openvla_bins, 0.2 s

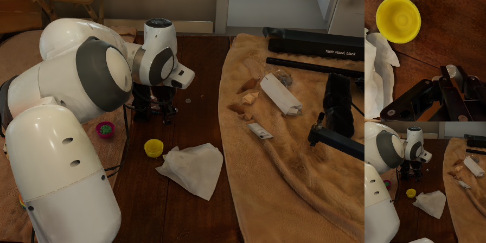R -49 -7 1191, 3 71 70, -35 -65 67, 17. Camera 892, -2 -71 -70

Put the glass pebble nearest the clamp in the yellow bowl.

120 141 116 128 128 128 0
